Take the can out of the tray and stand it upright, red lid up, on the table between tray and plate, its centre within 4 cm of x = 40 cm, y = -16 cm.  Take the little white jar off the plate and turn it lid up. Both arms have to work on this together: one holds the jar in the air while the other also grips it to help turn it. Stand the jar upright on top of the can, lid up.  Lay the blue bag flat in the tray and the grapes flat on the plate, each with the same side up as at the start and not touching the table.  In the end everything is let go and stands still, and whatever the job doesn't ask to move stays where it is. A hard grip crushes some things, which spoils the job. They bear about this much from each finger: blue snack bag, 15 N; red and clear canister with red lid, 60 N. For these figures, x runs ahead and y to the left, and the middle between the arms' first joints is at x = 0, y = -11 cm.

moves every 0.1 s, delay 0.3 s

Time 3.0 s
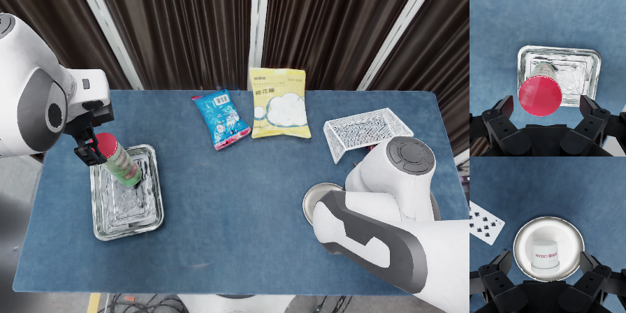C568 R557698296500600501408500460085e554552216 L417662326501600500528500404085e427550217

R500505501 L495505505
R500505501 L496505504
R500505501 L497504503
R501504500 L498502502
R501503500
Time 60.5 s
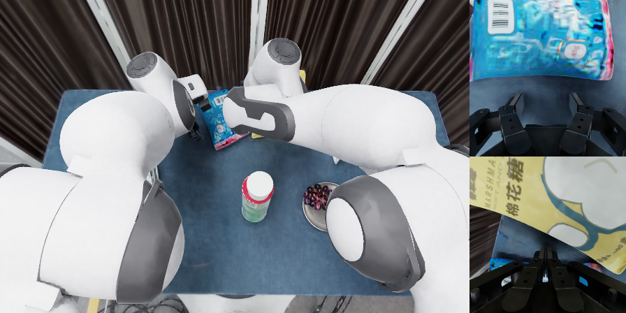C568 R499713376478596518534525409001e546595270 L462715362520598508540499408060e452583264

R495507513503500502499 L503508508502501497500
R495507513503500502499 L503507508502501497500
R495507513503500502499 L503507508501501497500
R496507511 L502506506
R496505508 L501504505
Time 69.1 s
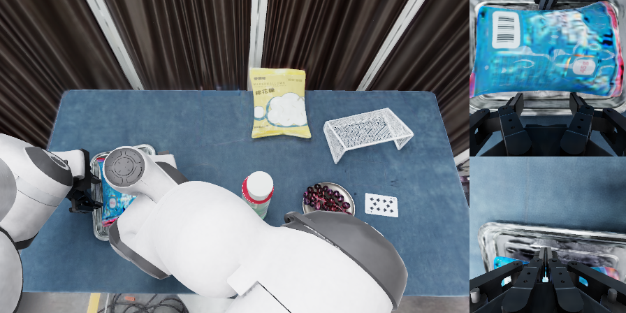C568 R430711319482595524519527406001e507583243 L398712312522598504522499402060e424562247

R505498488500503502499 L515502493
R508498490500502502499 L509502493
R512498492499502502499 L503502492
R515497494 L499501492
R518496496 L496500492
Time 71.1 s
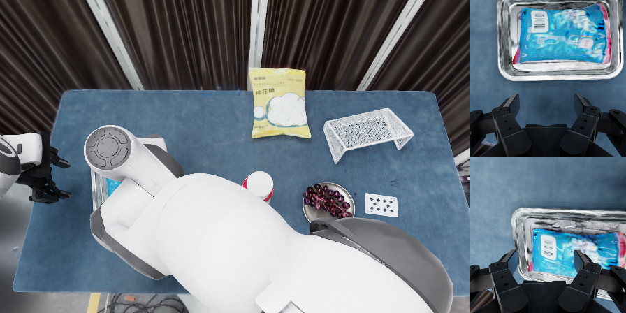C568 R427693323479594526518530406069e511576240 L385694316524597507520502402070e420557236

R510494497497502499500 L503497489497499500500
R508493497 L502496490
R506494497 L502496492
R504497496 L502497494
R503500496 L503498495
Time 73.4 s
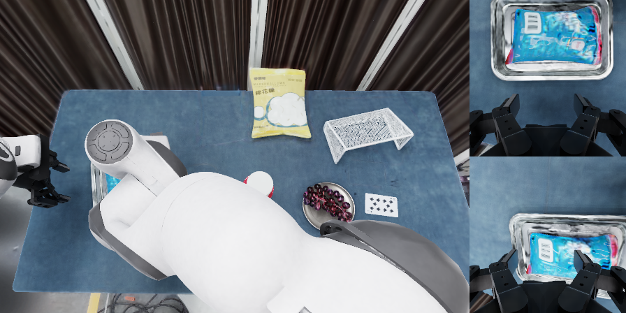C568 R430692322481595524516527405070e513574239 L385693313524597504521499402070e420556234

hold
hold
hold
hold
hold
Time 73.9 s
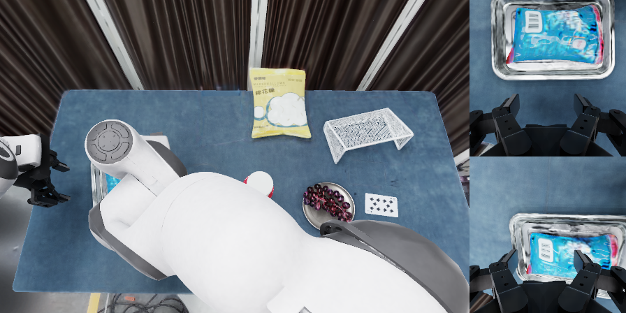C568 R430692322481595524516527405070e513574239 L385693313523597504521499402070e420556234

hold
hold
hold
hold
hold
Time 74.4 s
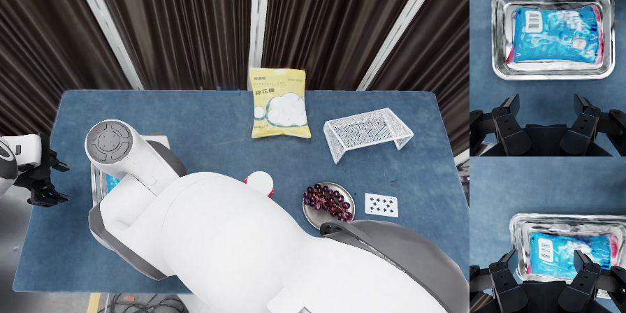C568 R430692322481595524516527405070e513574239 L385693313523597504521499402070e420556234

hold
hold
hold
hold
hold
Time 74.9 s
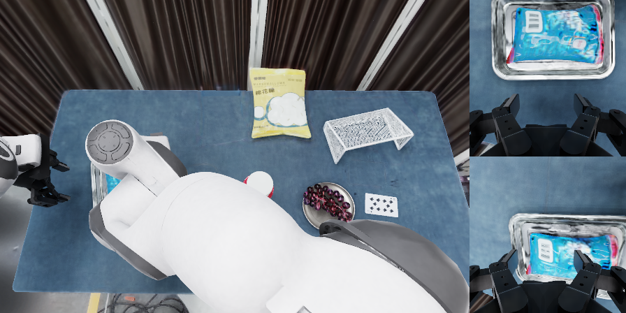C568 R430692322481595524516527405070e513574239 L385693313523597504521499402070e420556234

done
